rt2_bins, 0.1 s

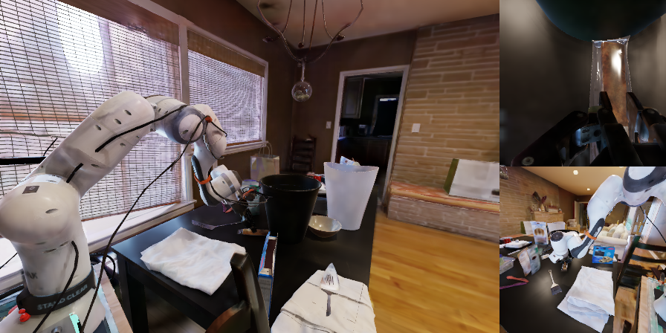R 681 22 30, 34 -42 -85, -77 -64 1, 22. Camera 1 -601 537, 70 68 -21, 70 -71 2

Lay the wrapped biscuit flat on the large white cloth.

0 125 129 130 128 128 128 255
